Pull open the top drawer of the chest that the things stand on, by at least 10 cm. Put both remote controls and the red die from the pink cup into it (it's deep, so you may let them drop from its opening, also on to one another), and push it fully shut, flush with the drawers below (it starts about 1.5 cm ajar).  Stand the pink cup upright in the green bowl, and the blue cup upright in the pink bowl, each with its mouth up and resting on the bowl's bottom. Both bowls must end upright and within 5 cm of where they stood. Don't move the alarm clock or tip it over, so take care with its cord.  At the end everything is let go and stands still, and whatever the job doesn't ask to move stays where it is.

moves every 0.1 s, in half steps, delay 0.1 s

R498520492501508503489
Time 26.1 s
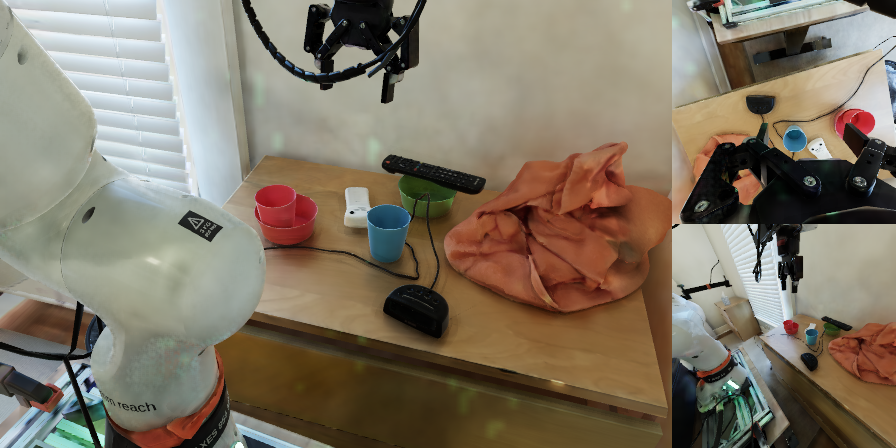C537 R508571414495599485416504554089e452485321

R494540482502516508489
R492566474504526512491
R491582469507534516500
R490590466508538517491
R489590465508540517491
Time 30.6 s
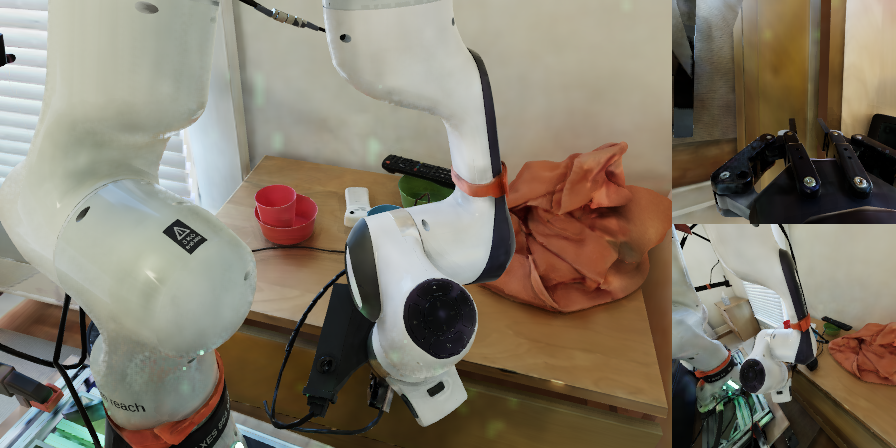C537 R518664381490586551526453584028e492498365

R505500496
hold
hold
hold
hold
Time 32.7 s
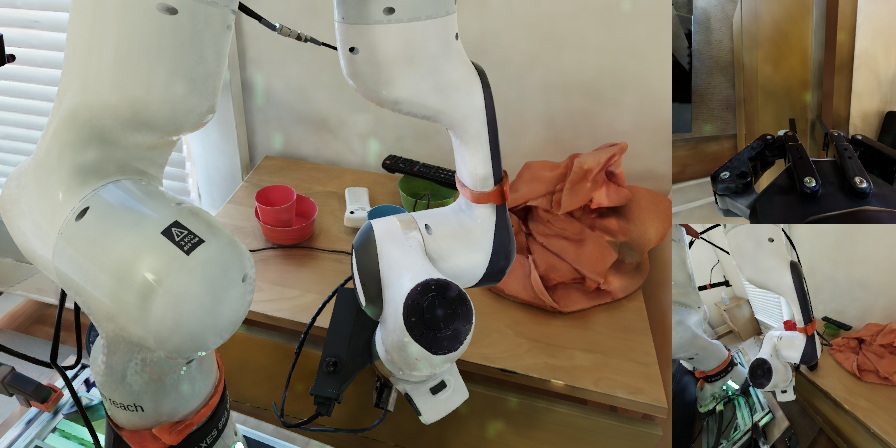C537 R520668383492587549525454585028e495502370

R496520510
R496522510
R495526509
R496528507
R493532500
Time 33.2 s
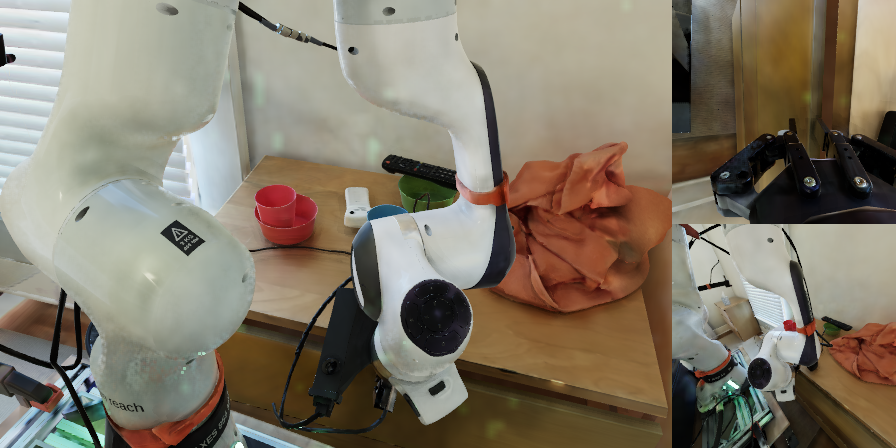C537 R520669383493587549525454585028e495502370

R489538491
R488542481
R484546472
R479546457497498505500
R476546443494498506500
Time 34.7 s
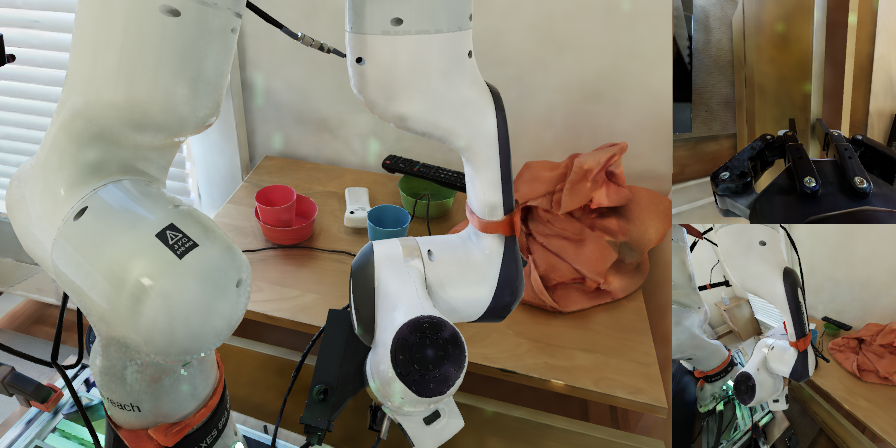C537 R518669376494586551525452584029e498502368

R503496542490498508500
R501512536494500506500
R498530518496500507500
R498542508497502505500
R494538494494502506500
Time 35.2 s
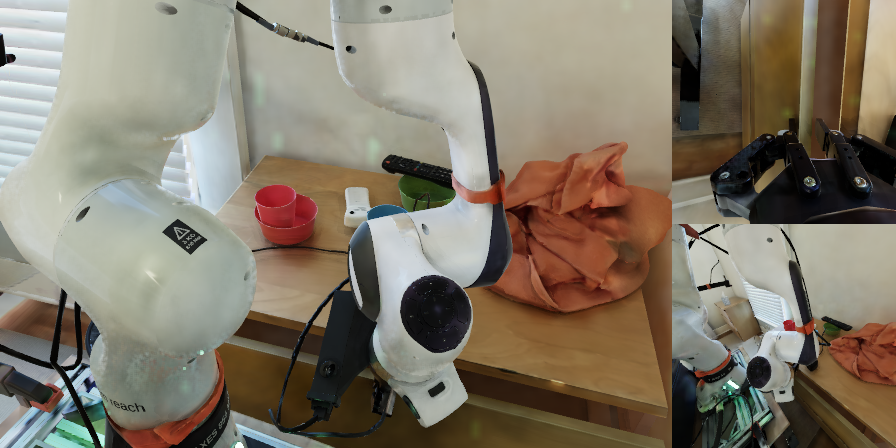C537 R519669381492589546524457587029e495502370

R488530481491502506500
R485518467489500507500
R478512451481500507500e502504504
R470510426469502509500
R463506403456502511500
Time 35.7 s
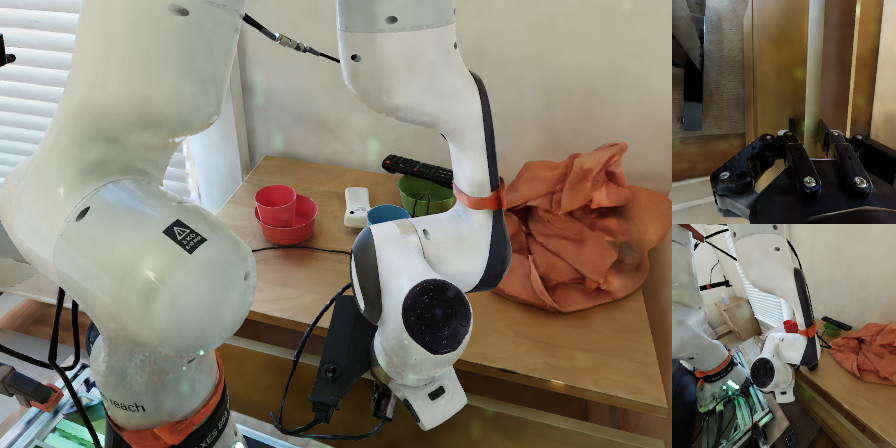C537 R519672380491590543525460588029e496504373

R458502388451502512500
R455500379447502510500
R455496386450502509500
R458494397455502508500
R467476435470502507500
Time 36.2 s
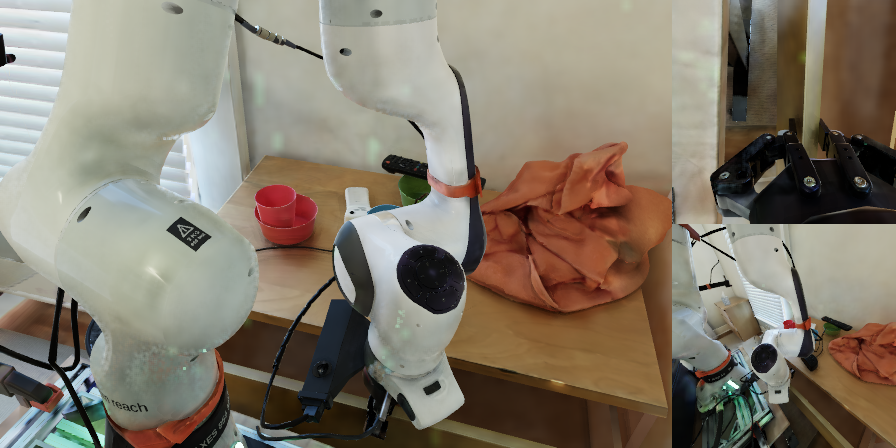C537 R515672365489598519527485595029e493502373

R477460472482502506500
R486442503493502503500
R493428526
R492438528
R489452522
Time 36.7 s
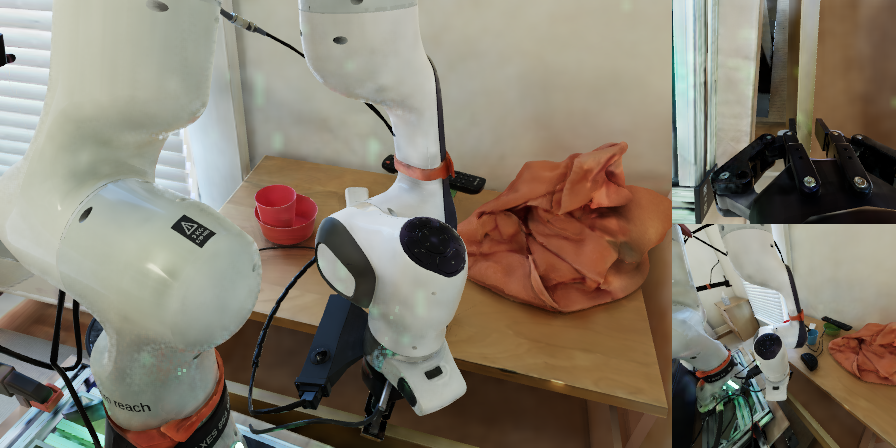C537 R515667360487599507527497596029e489499371

R485468512
R486480503
R487488499
R487490499
R487492502
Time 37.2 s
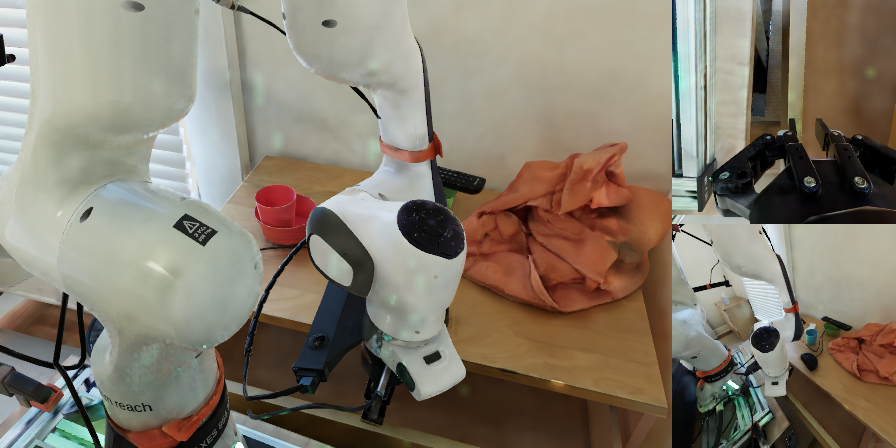C537 R514664362487599509528495596029e485495366

R491492504
R495496504
R498498503
hold
hold
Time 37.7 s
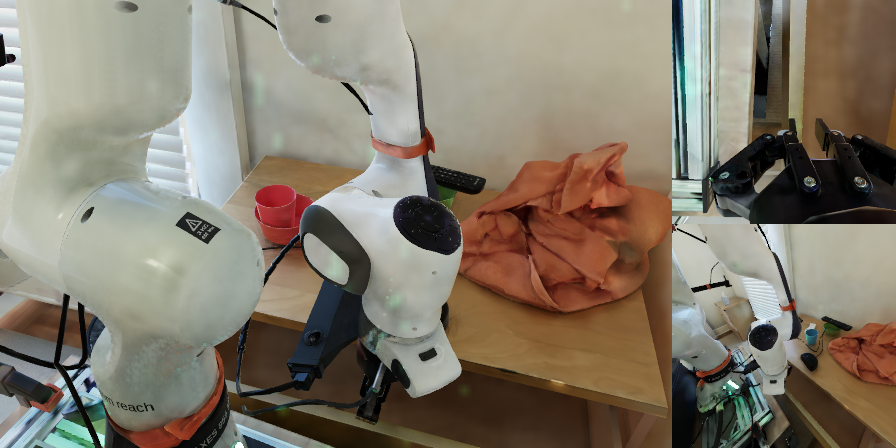C537 R513662362487599509528495596029e483494364

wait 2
R505490519503500502500
R510478537509500505500
R517462560514500508500
R520450575517500510500
R522442584516500508500
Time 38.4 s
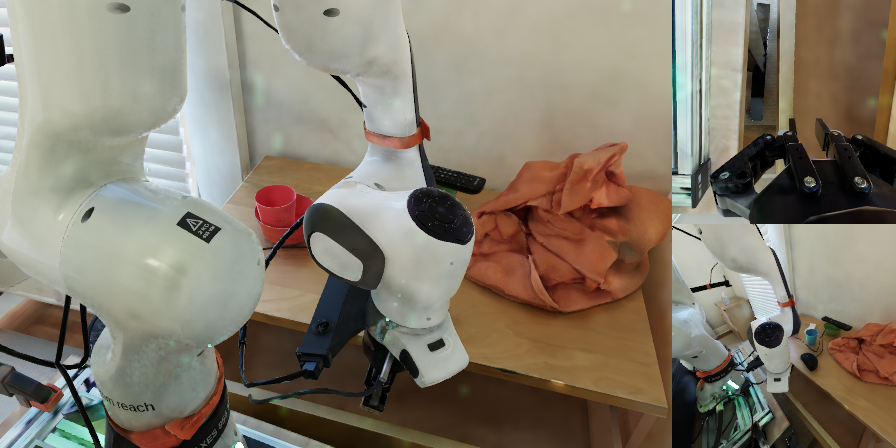C537 R514660366484598511527494596029e482492361

R521438588517502506500
R517436588513504501500
R513436586509506496500
R512434584505506491500
R508434582503506488500
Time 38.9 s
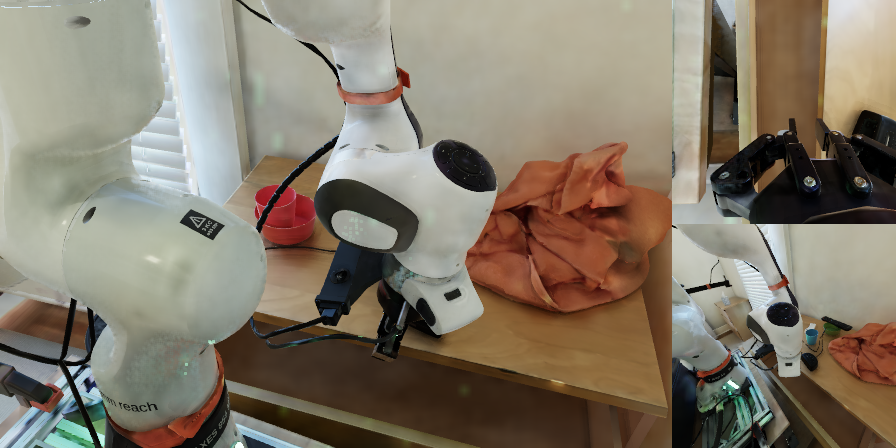C537 R518649381483597518528488595029e476487349

R508434580500508484500
R508436575499508483500
R508438575499508483500
R513442574499508483500
R521448574499510483500
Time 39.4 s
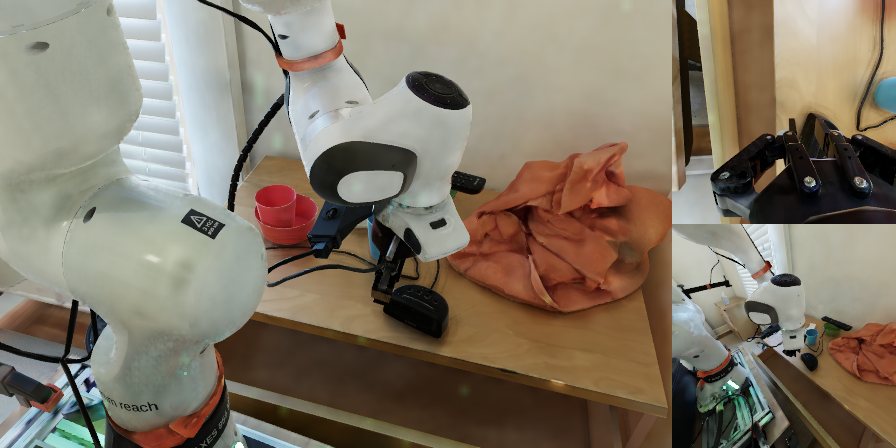C537 R519638397491598518530486594029e469485340

R526452577499510486500
R533460581500508488510
R537468586500508488510
R539478590500508493518
R541488591499508495510
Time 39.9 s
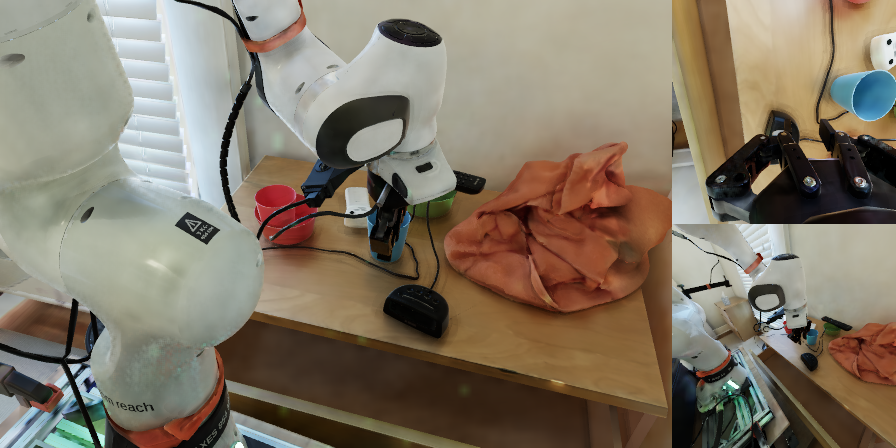C537 R522628412500598519533482593039e465484339

R541500593498506496509
R543510594498506499500
R544516597497506501510
R543520599499506502510
R541522602499506502509
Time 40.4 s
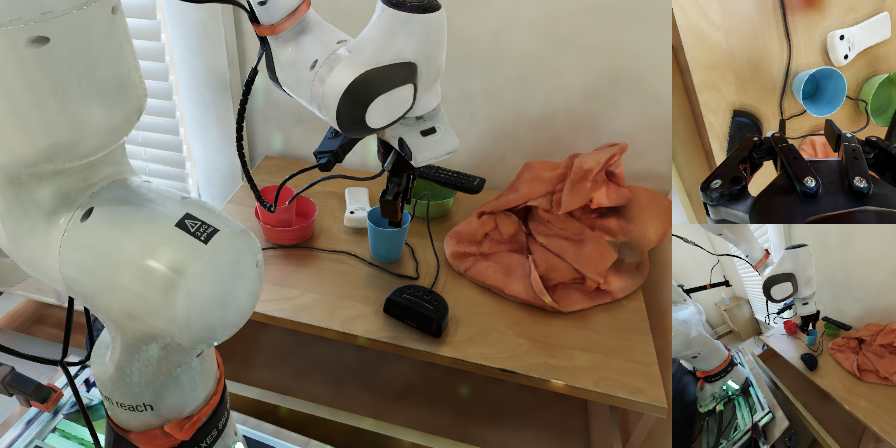C537 R528624428505598521536478591054e468486347

R540522604498506503500
R536522606500506504510
R533522607500504504510
R531522606500504504510
R530524608500504504500
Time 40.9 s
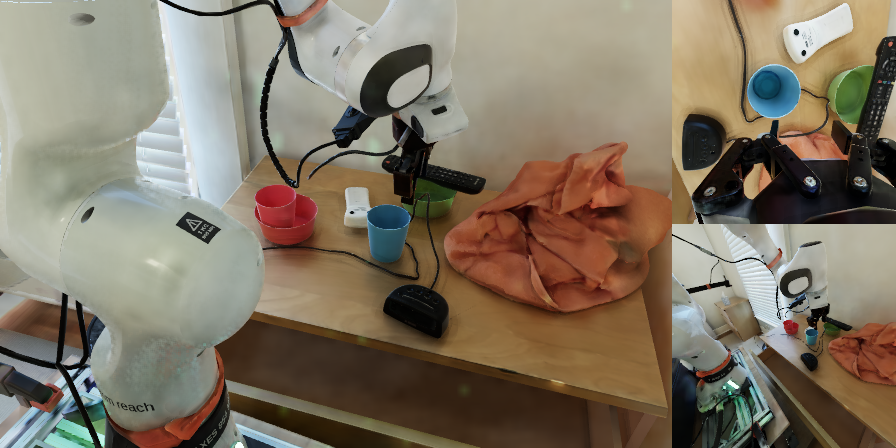C537 R535623444507597524539475589067e473489358

R530524608499506506510
R530526608499506506510
R530526608498504503508
R531526606498504503500
R532528604498504503510
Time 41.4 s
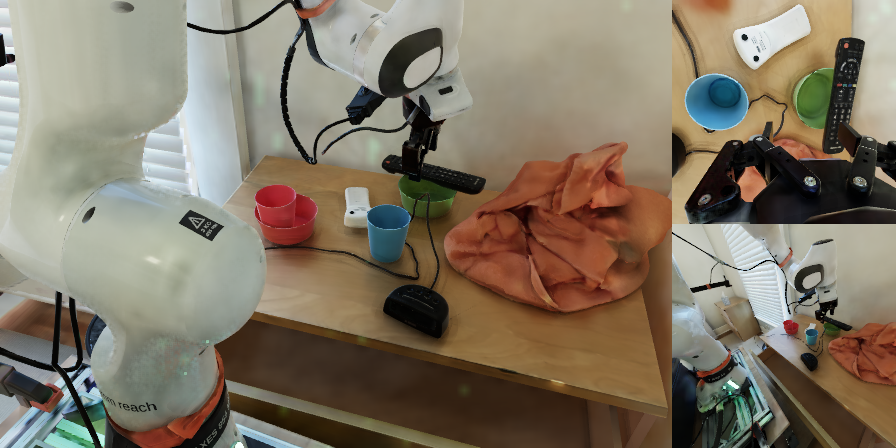C537 R541622462508596526543473586079e478494368

R533528600498504503510
R526530577497504505508
R522532567495502504500
R519532561495502504500
R516532559495502504500
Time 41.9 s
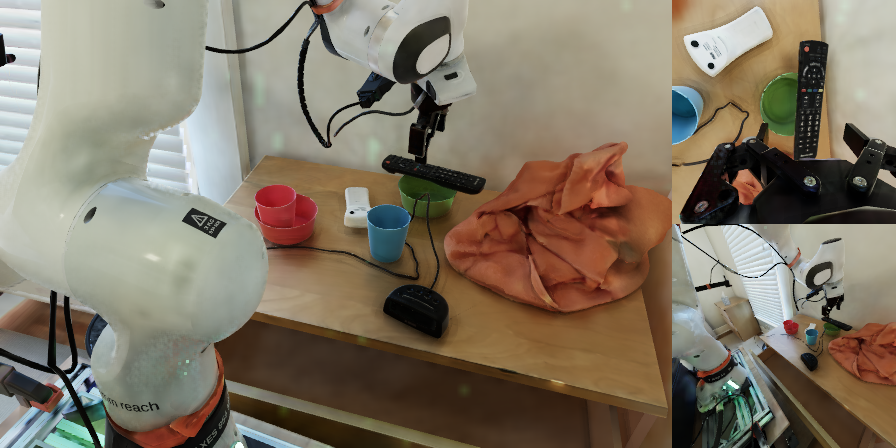C537 R546622476509596528545471585089e481500377

R513532552
R510534546495500504500
R508534537495500504500
R506534532495500504500
R504534528495500504500
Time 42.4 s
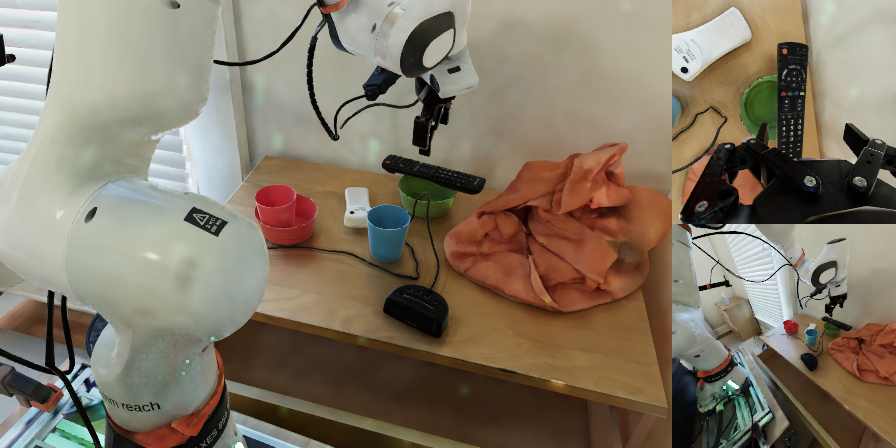C537 R548622484510595528546471584089e482503382

R504534528495498504500
R502534527495498504500
R502534524494498506500
R498532518494500506500
R496532514494500506500
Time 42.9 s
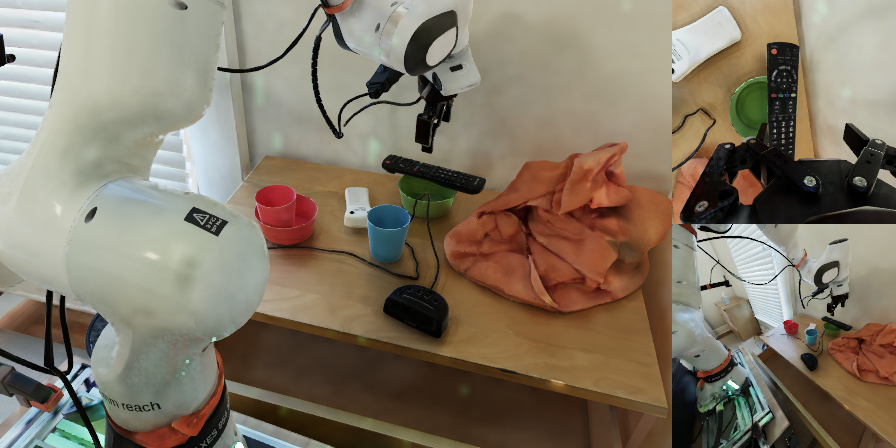C537 R550622487510595528546470584089e483505384

R494532510495500504500
R493532507495498504500
R493532507495498504500
R494530506495498504500
R496526507
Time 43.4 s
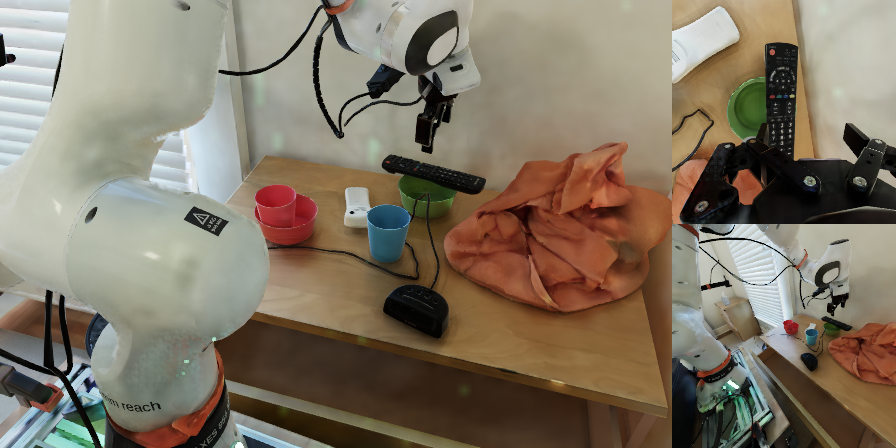C537 R550623488509596527546471584089e484507385

R496518507
R499510506
R499502502
hold
R498494499
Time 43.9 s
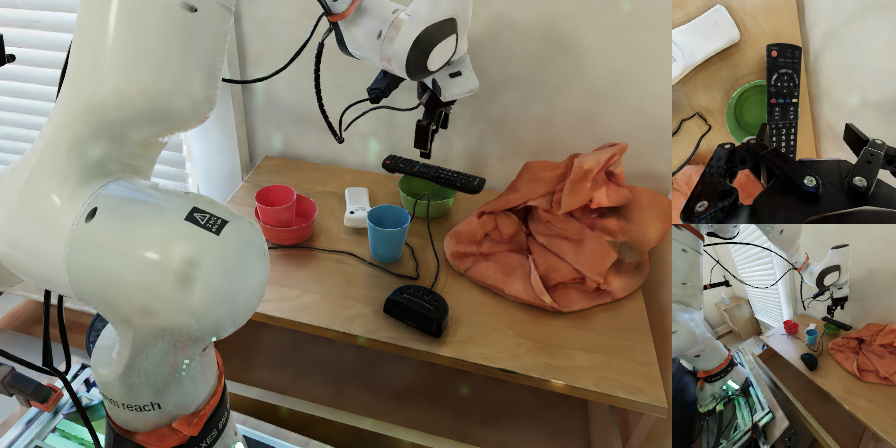C537 R550627489508596526545473585089e485509387

R498496496
R498496496
R498496496
R498496496
R498496496
R498496496
R498498496
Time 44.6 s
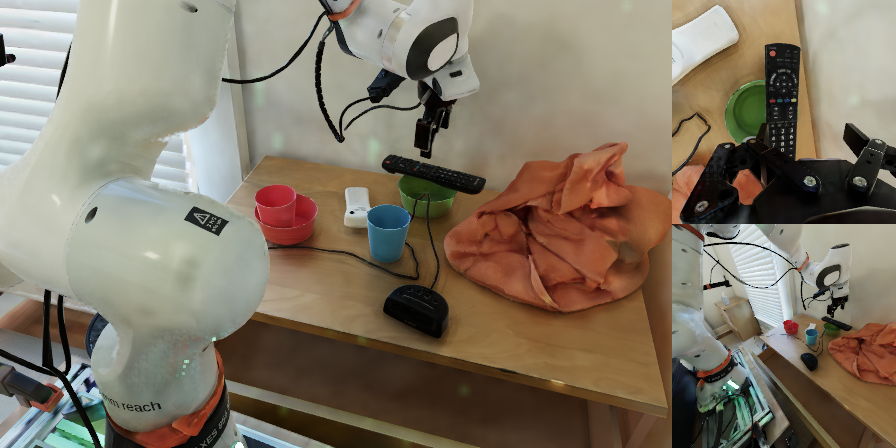C537 R550627489508596526546473585089e485509387

R499508486500502500500
R504520474
R503542476
R503560483
R504570493
R508576502
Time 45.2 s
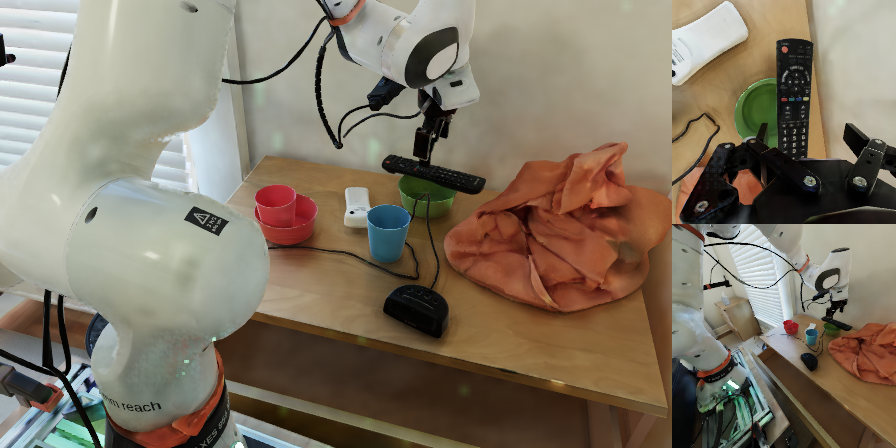C537 R549631485506597524548476584089e485509388

R509576508
R509572512
R509550512505500496500
R509532515507500497500
R511516516507500497500
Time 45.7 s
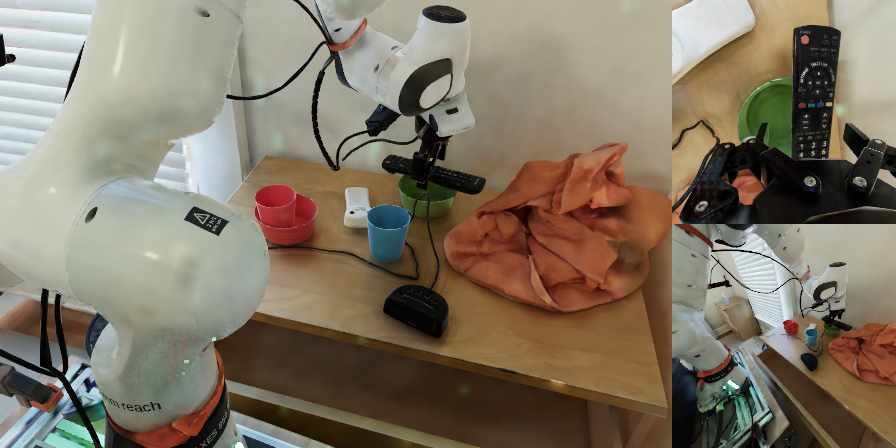C537 R549642484507597524548476585089e486514391

R513508517507500497500
R513506517505500496460
R511508516505500496460
R508510514504500498460
R506510509503500499460
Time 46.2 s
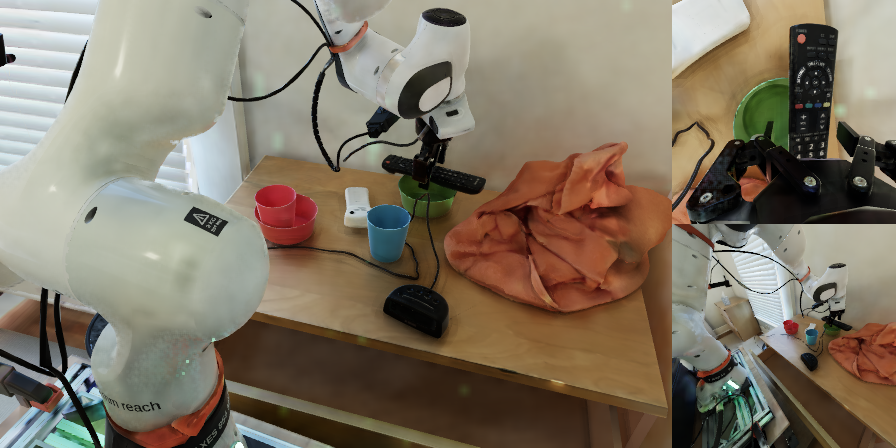C537 R550643485507596525548474584072e487514391

R506508506501500498460
R503502502500500500460
R501500503500500500460
R498500499500500500460
R498500499500500500460
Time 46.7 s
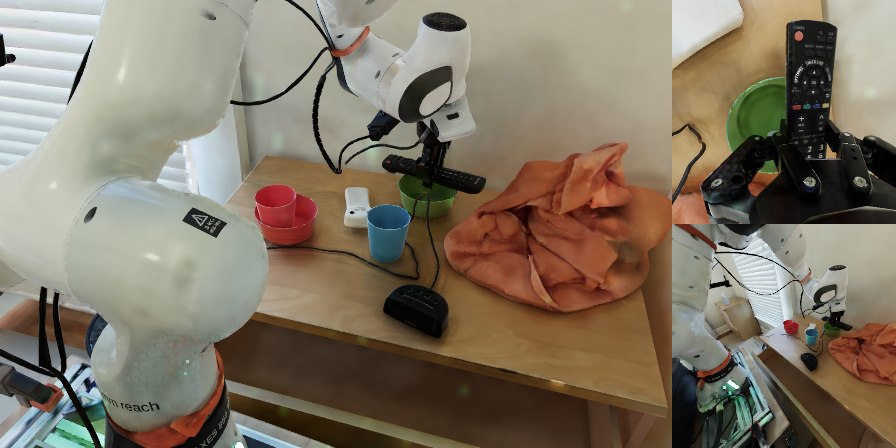C537 R551644486508596526548473584048e488515392

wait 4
R498482499
R498466499
R498438499
R498412496
R495406492
R491410488
R489436484
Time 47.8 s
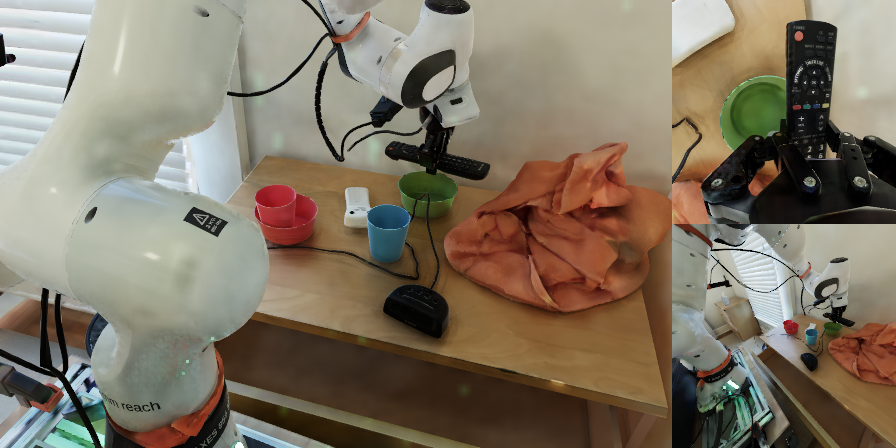C537 R552635488509595528547471583048e486513390

R488460481493500503490
R487480478493500503490
R489488479495500501490
R489488479495500501490
R491488480495500501490
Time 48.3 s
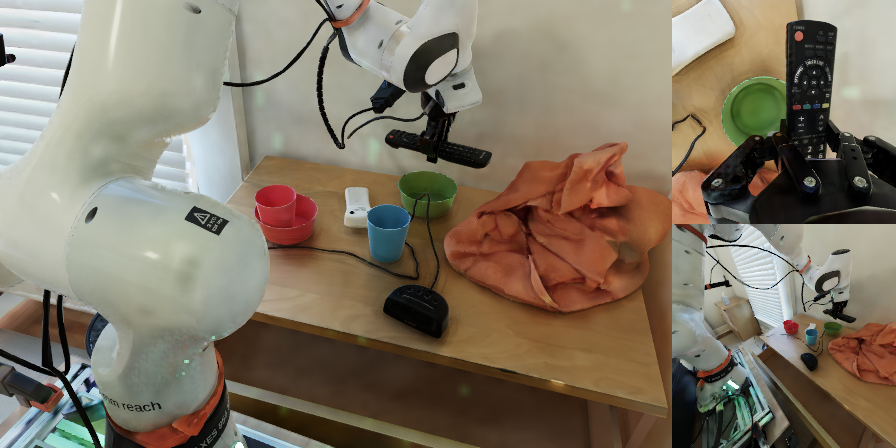C537 R551630488508596529547471583048e485510388

R492486483
R492486486
R496490491
R497496493
hold
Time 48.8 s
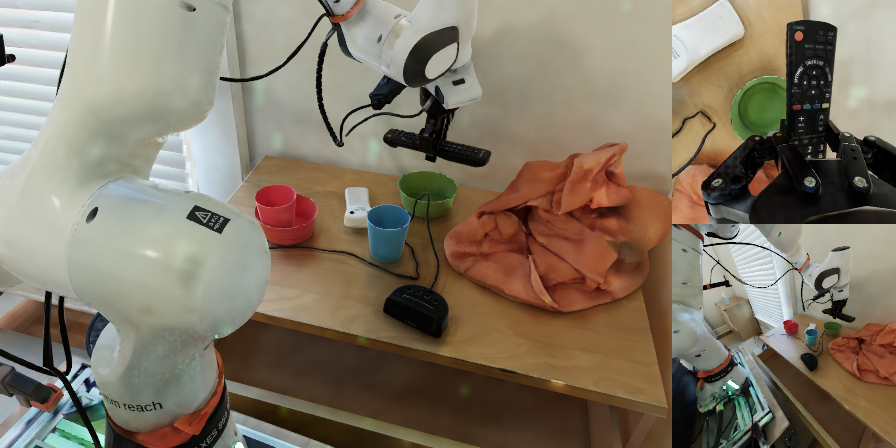C537 R550628486507596527546473584048e484508387

R502504501
R502504504
R502502504
R502502504
R502502504
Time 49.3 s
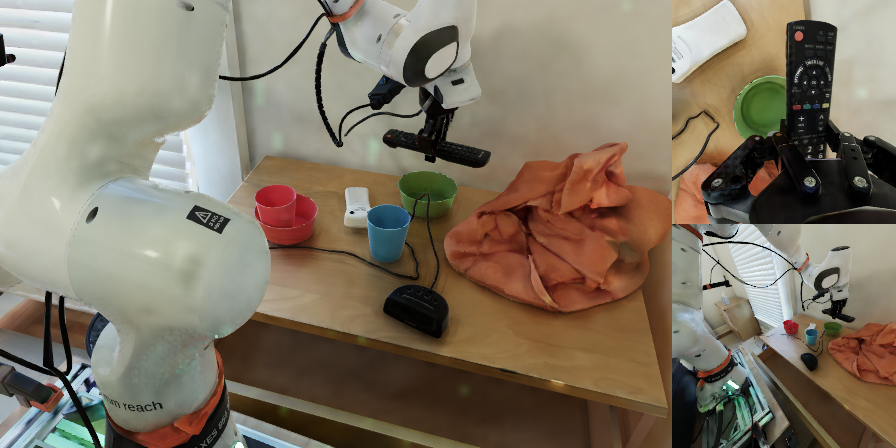C537 R550629485507596526547474584048e483508386

R502502504
R502502504
R502502504
R498490487
R494478471
R487470445498498503490
R477462423497498505490
R469466406495494509490
R462474397494490510490
R460482393494488513490
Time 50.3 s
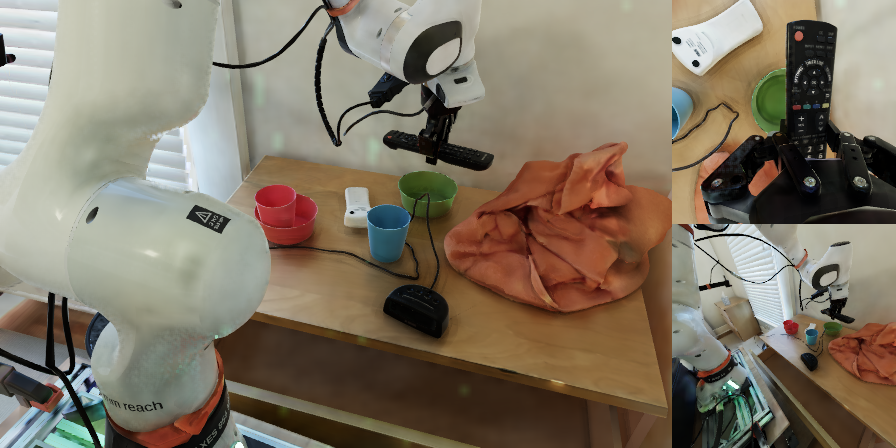C537 R549625477506597524549476584048e482503382

R460488393494488513490
R460490396496488514490
R461488399498488515490
R460488401497488517490
R461486403497488517490
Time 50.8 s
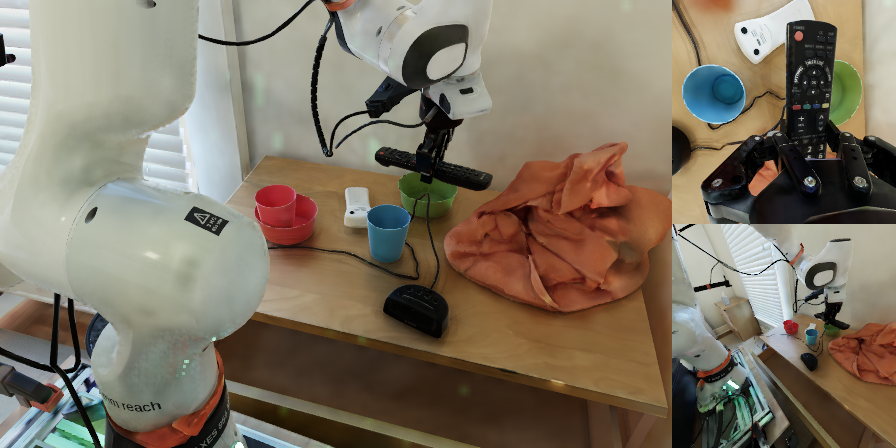C537 R544625458498598518546485588048e480497372

R462486404500488516490
R461484406500488516490
R461486406500490516490
R462484409500490516490
R462484409501490514490
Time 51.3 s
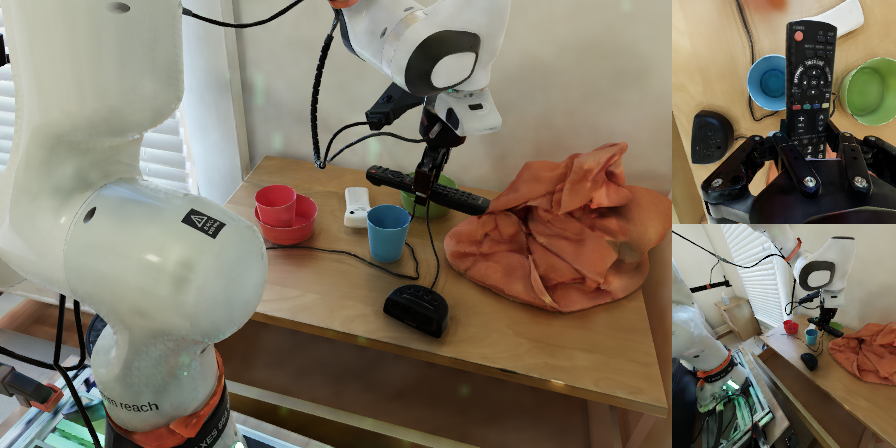C537 R539626441489599512543494590048e478492364

R464484410501488514490
R465486408501488514490
R466484406499488513490
R468484407499488513490
R469484406499488513490
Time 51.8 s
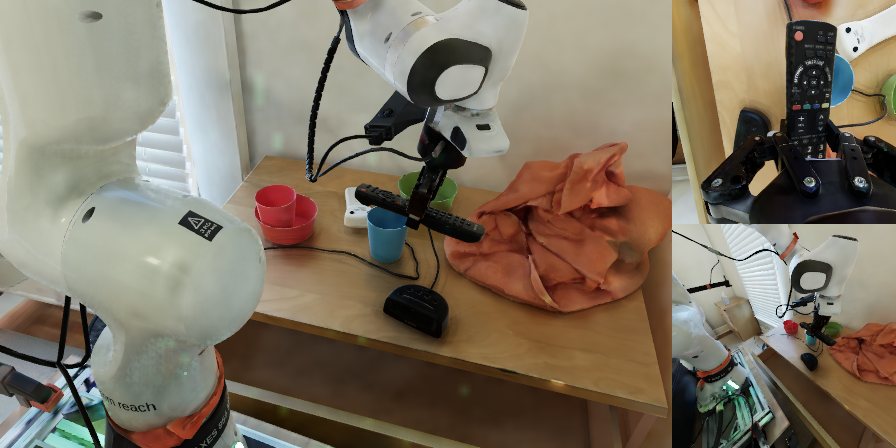C537 R533626424480598508539501592048e476489356

R470484407499488513490
R470484407499488513490
R472486408500488512490
R471486410500488512490
R471492410501488510490
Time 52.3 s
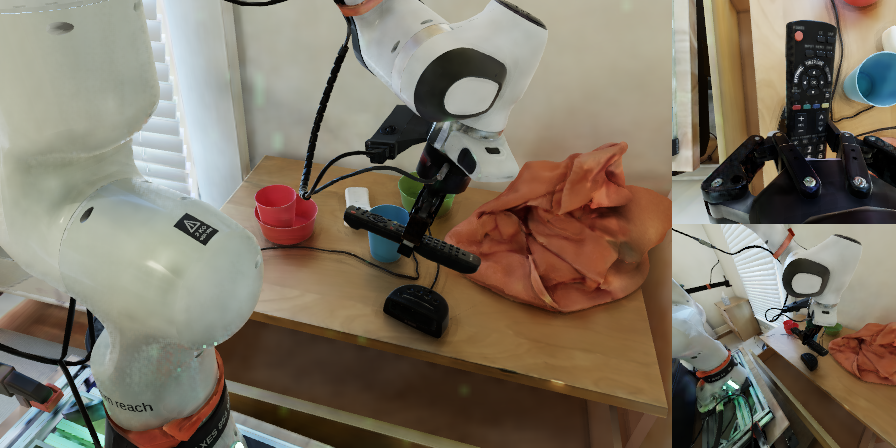C537 R528626407471596502535509593048e474487348

R472498412502488508490
R472508415505490503490
R474516416507490500490
R477528423509492496490
R483538429512494491490
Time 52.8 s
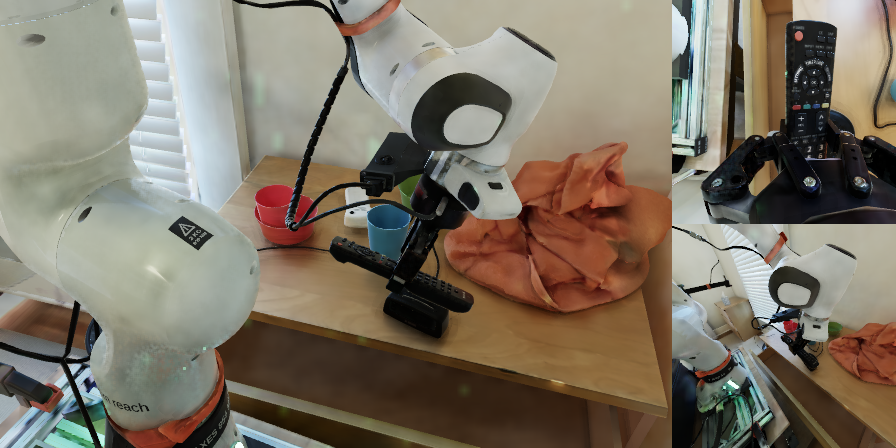C537 R522629390466594498530513594048e472485342

R488548436516494486490
R490556440517494484490
R494562449517494484490
R495568459516496486490
R501578472513498489490
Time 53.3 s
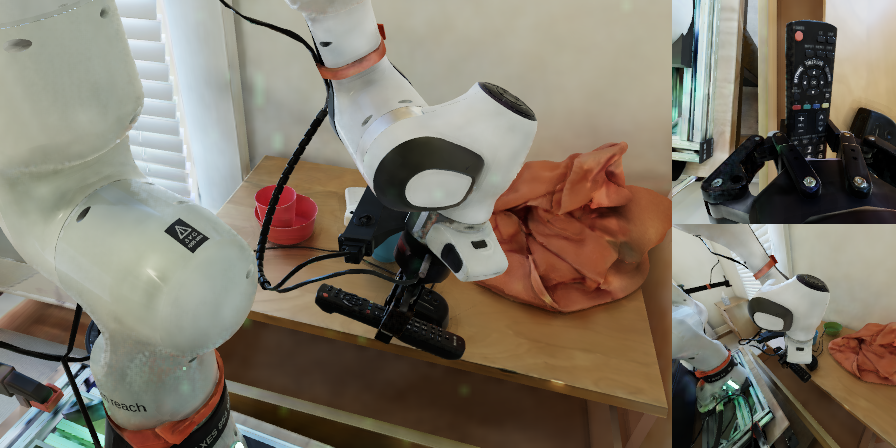C537 R518640378471596503529506596048e472485340

R506584478508498491490
R514568485504498493490
R518566490500496493490
R521560496500496493490
R524556503501496494490
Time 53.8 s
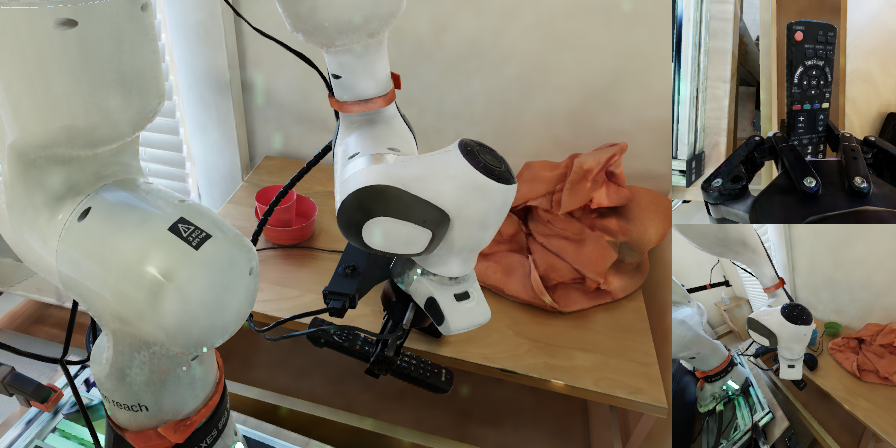C537 R516651374473596507530501595048e478488350

R525550506501496494490
R526544504500496493490
R525538501500496493490
R523532500501498494490
R523530500501498494490
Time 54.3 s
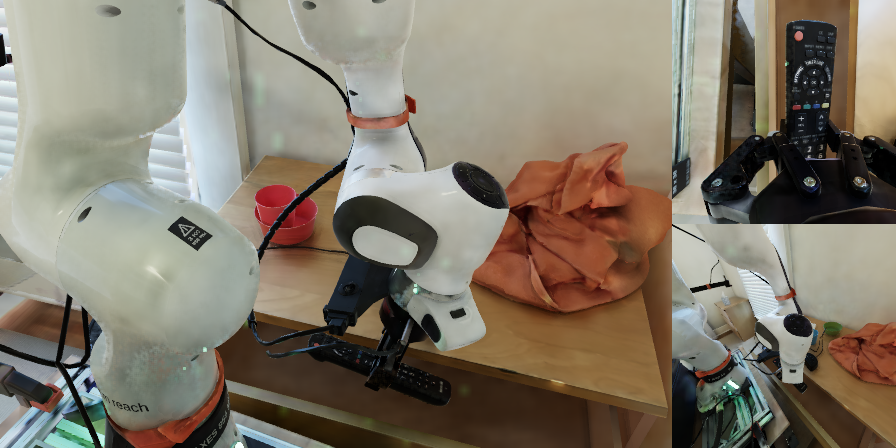C537 R516659374473596507529502596048e484492360

R523528500501498494490
R523528500501498494490
R522522499501498494490
R522516499503498495490
R522512499503498495490
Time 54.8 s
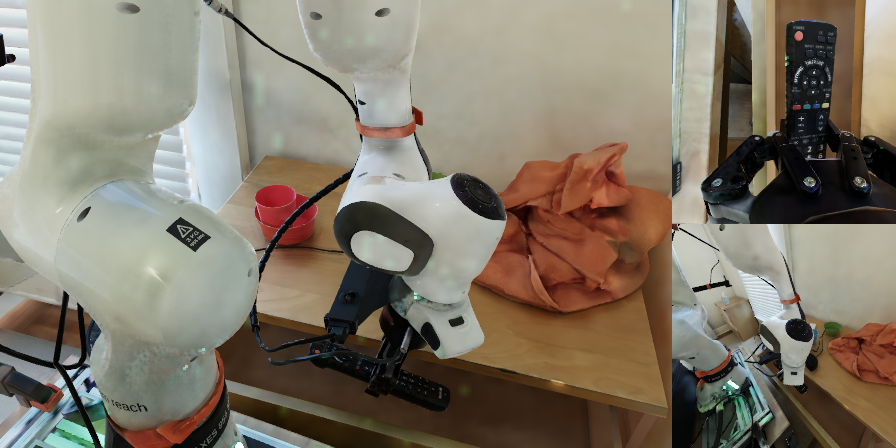C537 R516662374473596506529502596048e487495364

R522508499503498495521
R519506500503500495521
R519504500503500495521
R515504498503498495514
R511504497500498496505
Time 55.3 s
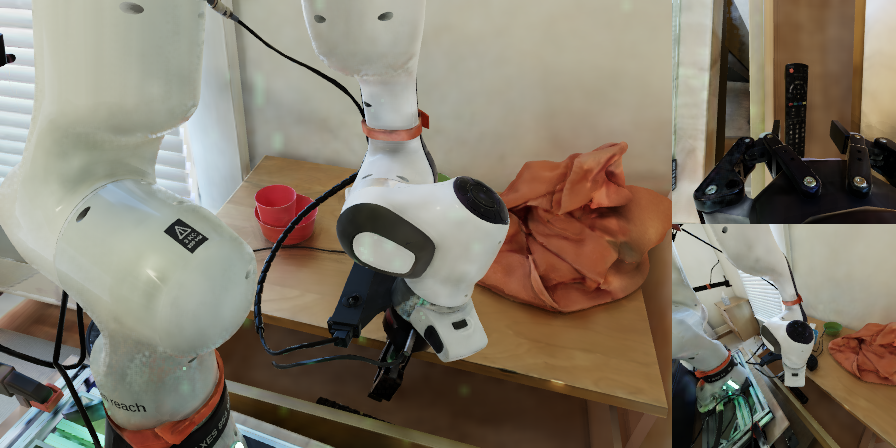C537 R518663375474596507529501596066e488496365

R504504498
hold
hold
hold
hold
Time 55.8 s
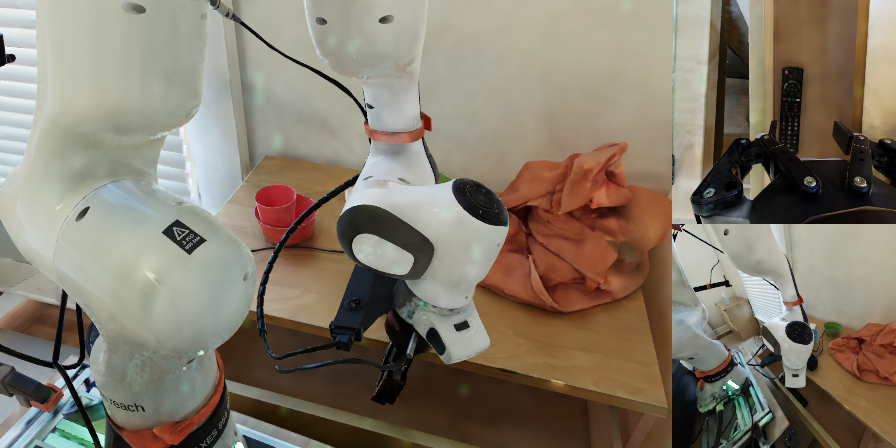C537 R519664374475597507528500596069e488495364

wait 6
R501476505505500499500
R503454511512500496500
R504422524517494492500
R501396533521488489500
R495390551516478489500
R490390566512472488500
R479402572505466491500
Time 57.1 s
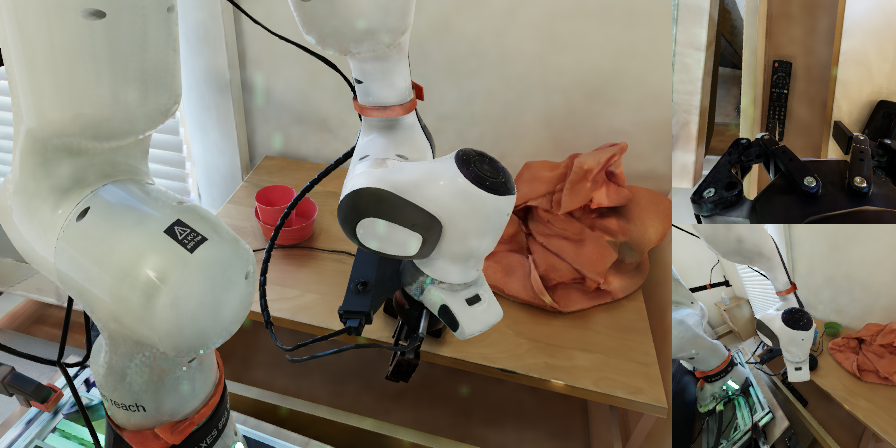C537 R523653379482598512520492598068e481490355

R476412570500462493500
R476422565497462493500
R479428565495460492500
R484434568494458494500
R488436570493456493500
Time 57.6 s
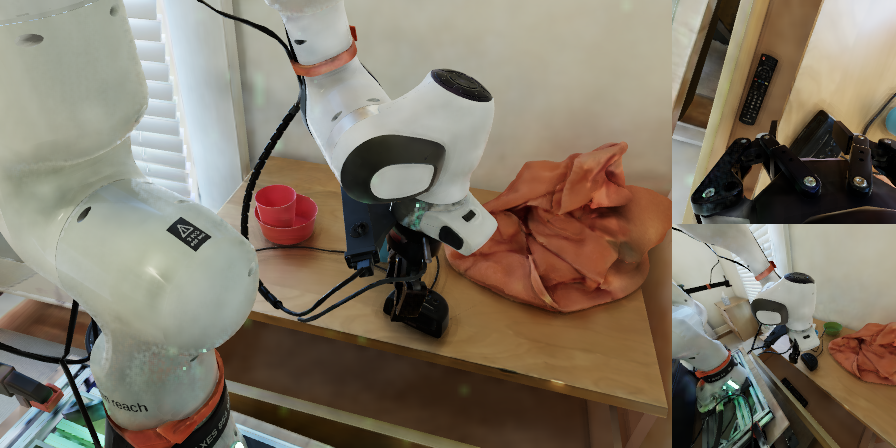C537 R523639393487599508492491599068e471485343

R490444574493454493500
R489452575493452493500
R487462574494450494512
R487468574494448494512
R489480575494444494510
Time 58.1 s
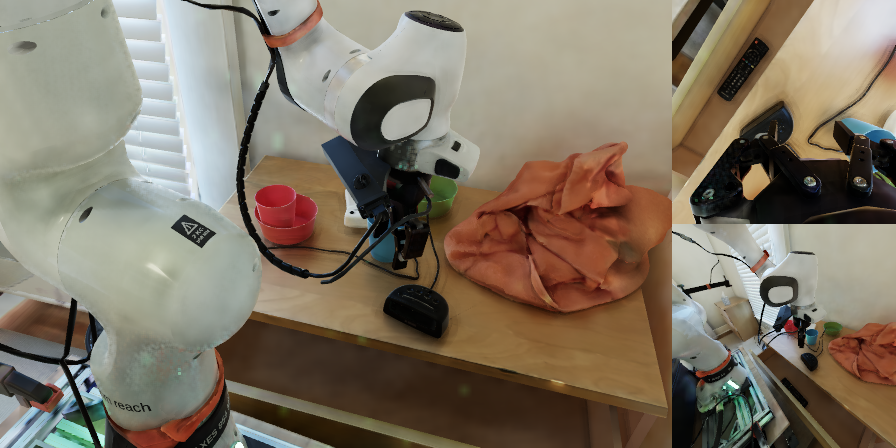C537 R521629410492600505462492592075e467485343

R491488576494444494500
R491498576494442494500
R491502576494442494500
R492504577494442494500
R493504580494442494500
